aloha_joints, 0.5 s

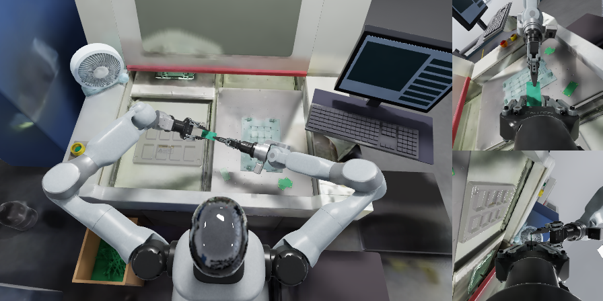R joints -125 -47 70 105 -27 -2 35, 516 49 263, 34 93 -9, -44 25 87, 2. L joints 121 35 -90 -90 -52 -14 52, 529 87 267, 14 -77 -62, -83 25 -50, 33. Camera -104 -18 1301, 47 1 -88, 4 -100 1
[2.106, 0.619, -1.568, -1.576, -0.908, -0.244, 0.903, 0.33, -2.178, -0.814, 1.216, 1.838, -0.472, -0.028, 0.607, 0.02]

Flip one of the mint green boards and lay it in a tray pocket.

[2.107, 0.616, -1.565, -1.580, -0.911, -0.242, 0.907, 0.00, -2.158, -0.770, 1.196, 1.851, -0.496, -0.014, 0.619, 0.26]
